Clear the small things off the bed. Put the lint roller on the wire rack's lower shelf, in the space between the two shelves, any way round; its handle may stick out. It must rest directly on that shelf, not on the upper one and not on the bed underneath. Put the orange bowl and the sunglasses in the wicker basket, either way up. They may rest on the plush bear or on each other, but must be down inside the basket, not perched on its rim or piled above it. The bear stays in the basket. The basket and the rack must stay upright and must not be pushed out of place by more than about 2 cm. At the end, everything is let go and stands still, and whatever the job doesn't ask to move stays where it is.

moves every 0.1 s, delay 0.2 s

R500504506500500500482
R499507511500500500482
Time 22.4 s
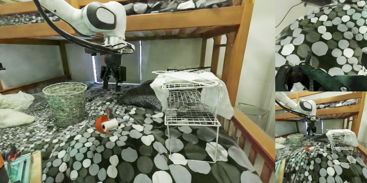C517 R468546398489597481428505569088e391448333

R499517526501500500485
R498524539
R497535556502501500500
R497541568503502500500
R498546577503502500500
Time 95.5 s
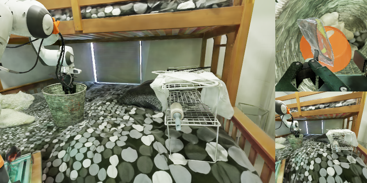C517 R374583489493599490419501558066e397473386

R499502501
R499502501
hold
hold
hold
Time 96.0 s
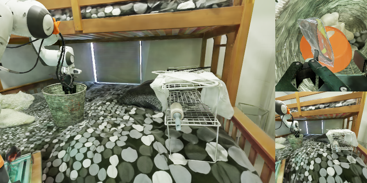C517 R374583489493599489418500558066e397473386

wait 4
R500494500
R500488500
R500473500
R501460498501500499500
R502443496502500498522
R503432494504500497522
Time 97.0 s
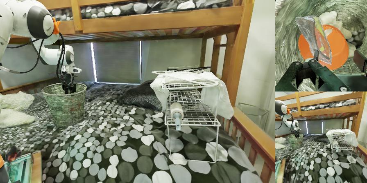C517 R374580491493599490418500558066e397472385

R503430492505500496519
R503434490505500495509
R503446490504500495500
R503456490504501495500
R504469491503501496500
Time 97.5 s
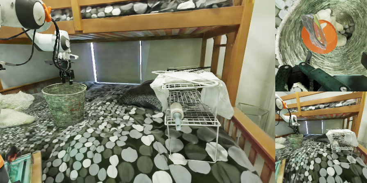C517 R373557492496600496418499557088e395466378

R504478492502501497500
R504488492501501497500
R503494492
R503497492
R503498492
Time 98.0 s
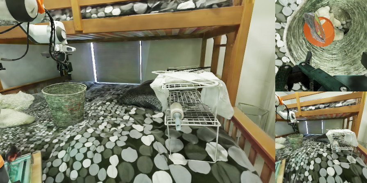C517 R373547492498600500418498557088e393462373

R503498492
R503498493
R503499494
R503499495
R503500497
R503501499
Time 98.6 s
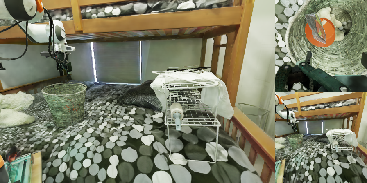C517 R373546490499600500418499557088e393461372

R503501501
R502501502
R501501503
R500501503
R499500503
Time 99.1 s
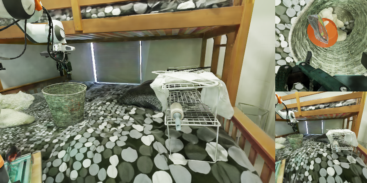C517 R374546489500600500418500557088e393461371

R499500503
R499500503
R499500503
R499500503
R499500503
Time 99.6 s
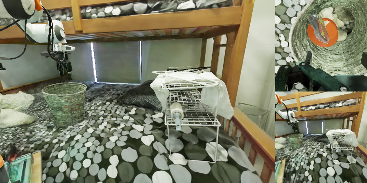C517 R375546489500600500418501558088e393461371

R499500503
R499500503
R499500503
R499500503
R499501502
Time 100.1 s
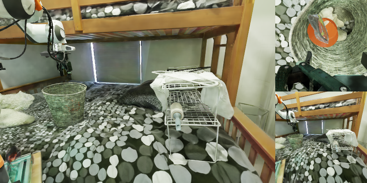C517 R375546489500600500418500558088e393461371

R499501502
R499501501
hold
hold
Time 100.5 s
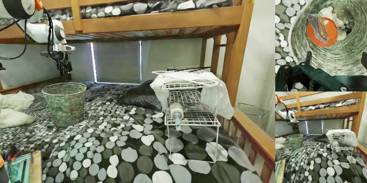C517 R374546490500600500418500558088e393461371

done
